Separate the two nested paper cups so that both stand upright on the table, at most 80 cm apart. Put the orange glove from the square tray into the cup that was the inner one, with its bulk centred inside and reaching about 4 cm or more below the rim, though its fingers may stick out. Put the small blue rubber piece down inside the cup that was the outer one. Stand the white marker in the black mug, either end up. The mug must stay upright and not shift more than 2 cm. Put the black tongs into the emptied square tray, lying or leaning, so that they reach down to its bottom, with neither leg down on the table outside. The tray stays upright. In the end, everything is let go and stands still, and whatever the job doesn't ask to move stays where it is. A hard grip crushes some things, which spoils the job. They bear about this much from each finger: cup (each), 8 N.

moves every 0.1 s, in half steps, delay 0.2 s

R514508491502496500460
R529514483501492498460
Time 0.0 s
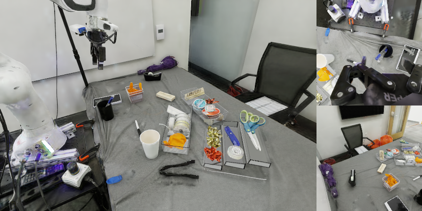C535 R422572436480596483443502582088e345480374

R566536456505480495460
R599554434506470492460
R623572410508460492469
R632580397508454492478
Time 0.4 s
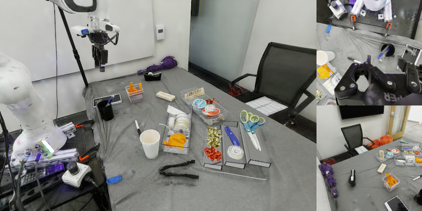C535 R428575432483597484437502577058e347479374

R630586389511450493488
R625586386513446493500
R618588380513444493500
R610588374513442493500
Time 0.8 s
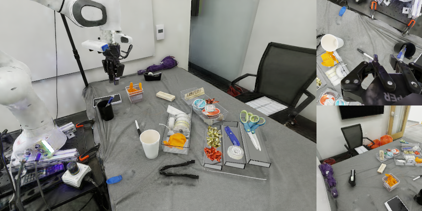C535 R448587416491599487420501560037e354478375

R605588371513444493500
R605588371513444493500
R609586376511448495500
R609584380511452495500
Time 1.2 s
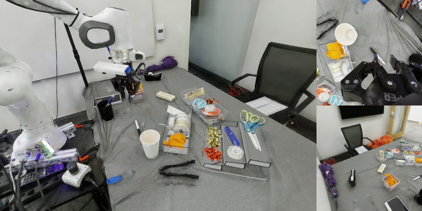C535 R463600397497600493407499536037e364477377

R604572402510460498500
R599564415506466499500
R582548440502476500500
R566534458501482498500
